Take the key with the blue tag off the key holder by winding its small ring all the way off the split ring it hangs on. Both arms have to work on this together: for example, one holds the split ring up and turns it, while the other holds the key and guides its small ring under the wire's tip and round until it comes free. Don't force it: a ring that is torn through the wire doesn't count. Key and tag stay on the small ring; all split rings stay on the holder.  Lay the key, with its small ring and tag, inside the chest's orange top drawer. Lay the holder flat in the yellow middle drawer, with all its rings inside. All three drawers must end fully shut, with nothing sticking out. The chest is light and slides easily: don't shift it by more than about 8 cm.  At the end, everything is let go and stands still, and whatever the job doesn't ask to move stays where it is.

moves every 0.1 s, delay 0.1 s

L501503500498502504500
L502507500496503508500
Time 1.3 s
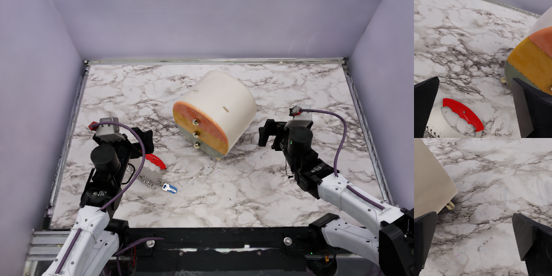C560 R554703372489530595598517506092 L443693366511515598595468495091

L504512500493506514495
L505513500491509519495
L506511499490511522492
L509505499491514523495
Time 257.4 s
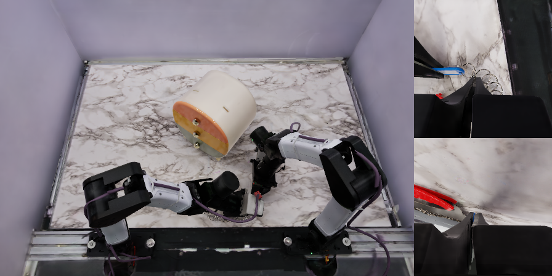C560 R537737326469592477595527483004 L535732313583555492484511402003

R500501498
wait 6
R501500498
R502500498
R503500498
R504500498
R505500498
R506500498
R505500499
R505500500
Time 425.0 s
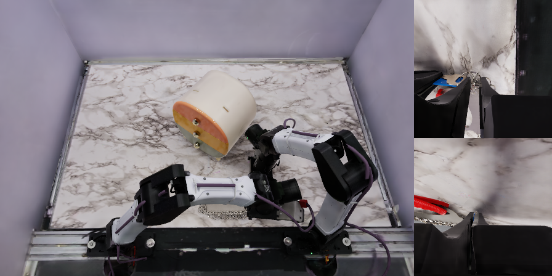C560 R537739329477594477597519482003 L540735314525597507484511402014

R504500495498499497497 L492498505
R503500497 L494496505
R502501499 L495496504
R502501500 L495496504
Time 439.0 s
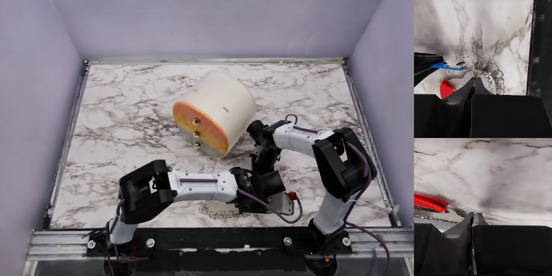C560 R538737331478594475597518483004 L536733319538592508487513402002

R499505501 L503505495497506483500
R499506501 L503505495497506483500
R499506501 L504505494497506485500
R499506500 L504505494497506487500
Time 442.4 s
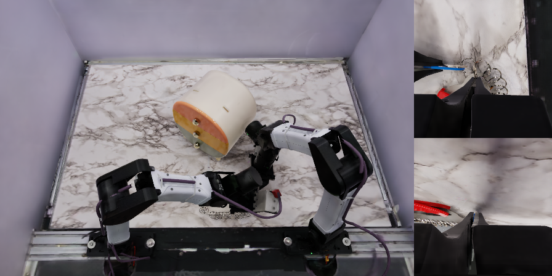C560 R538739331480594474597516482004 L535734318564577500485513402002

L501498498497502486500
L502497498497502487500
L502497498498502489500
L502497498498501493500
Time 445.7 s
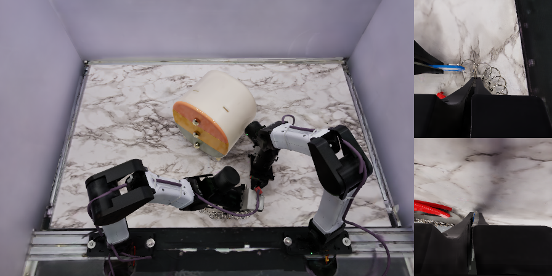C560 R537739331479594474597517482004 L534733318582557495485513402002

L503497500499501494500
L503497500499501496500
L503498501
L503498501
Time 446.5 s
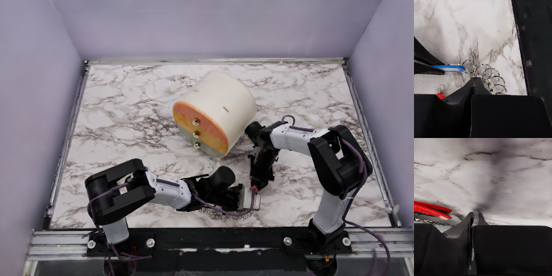C560 R537739330479594473597517482004 L534733318585553494485512402002

L502499501
L502499501
L502500501
hold
hold
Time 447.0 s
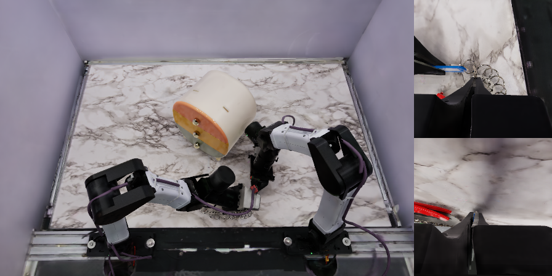C560 R538739330480594473597516482004 L534732318585552493485512402002

hold
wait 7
L500499501500500498500
R498499500 L500499501500500496500
R498499500 L500499501499500495500
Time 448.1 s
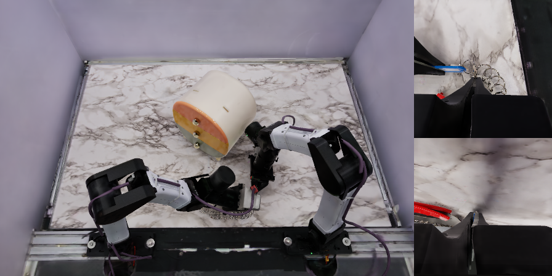C560 R538739330480594473597516482004 L535733318585552493485512402002

R498499500 L500498500499500493500
R497499500 L500498500499500492500
R497499500 L500497500500500493500
R497499500 L500497500500500494500
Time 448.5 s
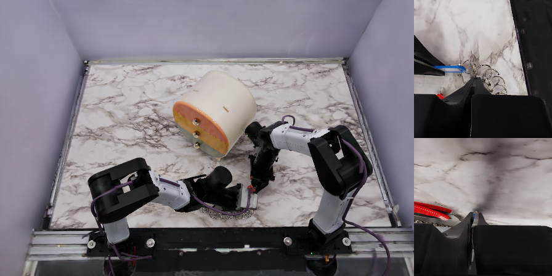C560 R538739330480594474597515482004 L534733318588547492485511402002

R497499500 L500497501500500495500
R498499500 L500497501500500496500
R498499501 L500497501
R498500501 L500496501
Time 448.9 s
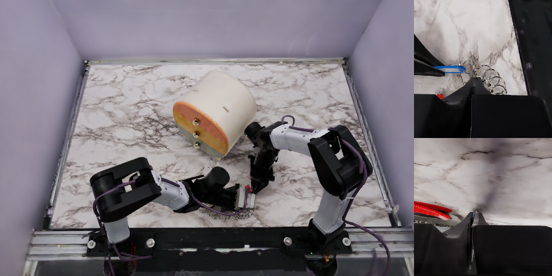C560 R538739330481594474597515483004 L534733318589545491485511402002

L501497501
L501497501
L501497501
L501497501
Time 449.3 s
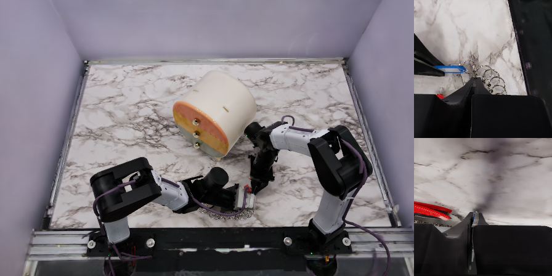C560 R538739330481594474597515482004 L534733318589544492485511402002

L501497501
L501498501
L501498501
L501498501
L501498501
L501498501
L501498501
L501498501
L501498501
L501498501
L501498501
L501498501
L501498501
L501498501
hold
L501498500
L501498500
R500499501500500503497 L501499500
R500499501501500506497
R500499501501500511497 L501500500500500501500
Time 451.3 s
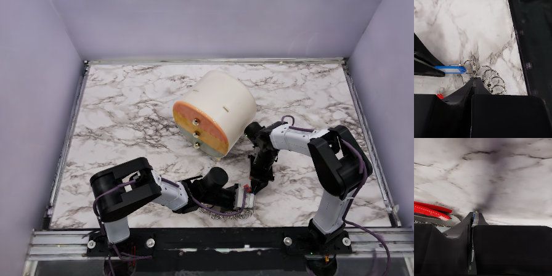C560 R538739330480594474597516483004 L534733318590543492485511402002

R499498499502500515497 L501501500
R500498499503501518497 L501501500501500502500
R500497499503500519497 L501502500
R500497499503499519497 L501503500501500504500
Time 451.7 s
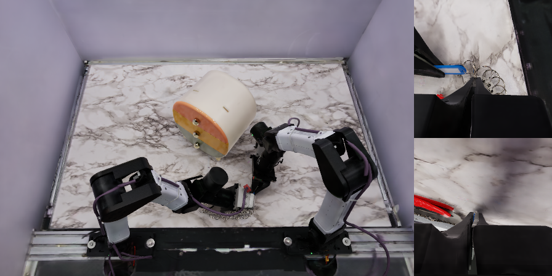C560 R537739330468592476594528482004 L534732318590543492485511402002

R500497499503499519497 L500504500501500504500
R499497499504499519497 L500505500501500505500
R499497498504498520497 L499507500500499506500
R499496498504498517497 L499507499500499506500
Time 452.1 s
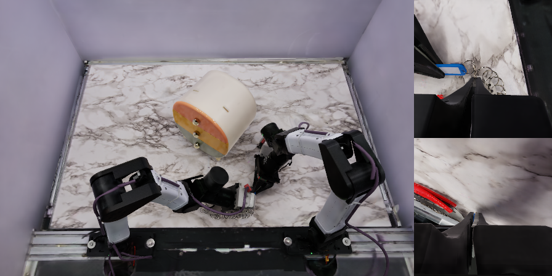C560 R538739331453585478588544482004 L535732318590543492485512402002

R499497498503498515497 L498508499500499506500
R499497497502498511497 L497508499501499506500
R500497497502499507497 L497508498501500506500
R500498496501499505497 L497508498500500506500
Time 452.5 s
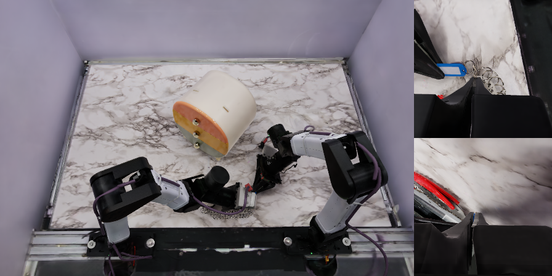C560 R538738331444580480582554484004 L535732318590543492486512402002

R500498496500499504497 L497508498500500506500
R501498495500500503497 L497508497500500505500
R501498495 L497507497500500504500
R501498495 L497506497500500503500
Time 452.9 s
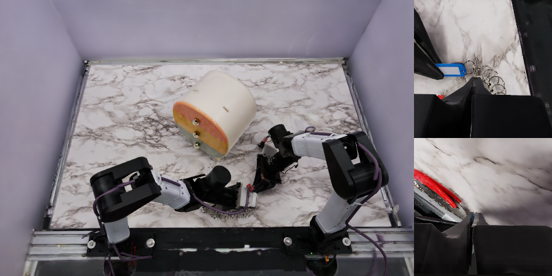C560 R538738331441578481581557486004 L535732318589546492485512402002

R501499497 L497505499
R500499498 L496505500
R500499498 L496505500
R501500498 L497504500
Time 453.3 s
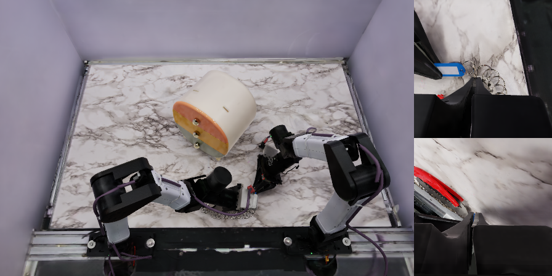C560 R538738331440578482580558486004 L535733318588546492485512402003

R501500498 L497504500
R501500498 L497504500
R501500498 L497503500
R501500498 L497503500
R501500498 L497503500
R501500498 L498503500
R501500498 L498503500
R501500498 L498502500
R501500498 L498502500
R501500498 L498502500
L498502500
L498502500
L498502500
L498502501
L498502501
L499502501
L499501501
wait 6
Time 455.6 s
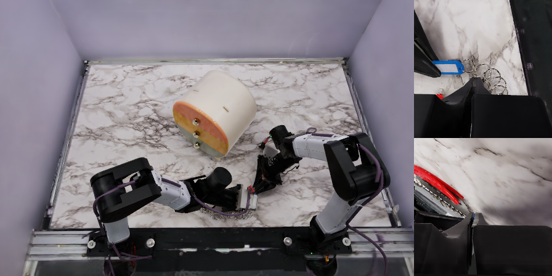C560 R538738330440578481580558485004 L535734318588547492485512402003

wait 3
L500499500
R500501500 L500499500500500499500
L499498500499500498500
R500502500 L500497500
R500502501 L500496500499500497500
R500502501 L501495500499500497500
R499503501 L501494499499501496500
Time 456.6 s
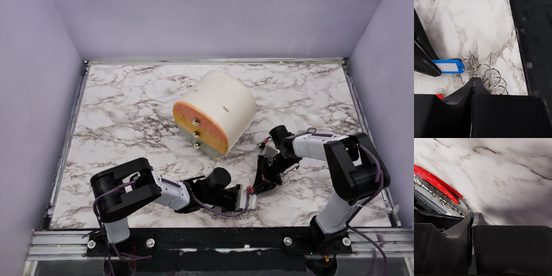C560 R538738330440578481580558484004 L534733318588547492485512402003

R499503501 L501493499499501496500
R499503501 L501493499499501496500
R500503501 L502493498498501497500
R500503502 L502494498498501497500
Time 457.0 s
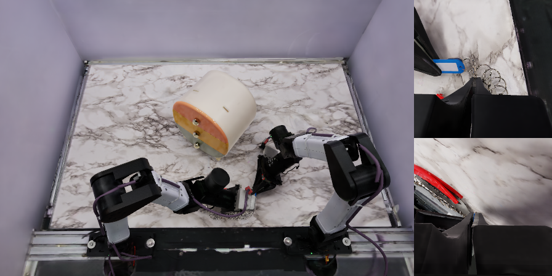C560 R538738330440578481580558484004 L534733318589545493485513402003

R500503501 L502494498498501497500
R500503501 L502494498498501497500
R501503501 L502494498498501497500
R501503500 L503494497
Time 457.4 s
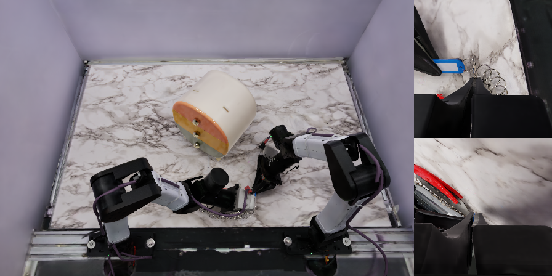C560 R537738331439577481580558484004 L534733318589545493486513402003

R501503500 L502495498
R501503499 L502495499
R501503500 L502496499
R501502500 L502496499
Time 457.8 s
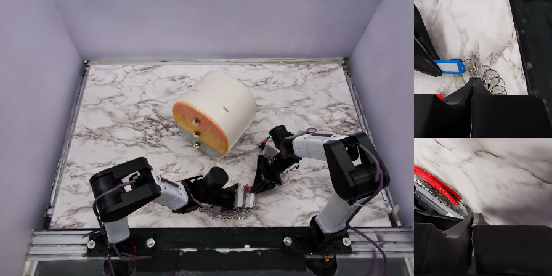C560 R537738331439577481579559484003 L534733318590544492486511402003

R501502500 L502497500
L502498500
L502498500
L502498500
L501498500
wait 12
R500500500500500501498
R500500500500500503498 L501499500
R499500500500500504498 L501498500
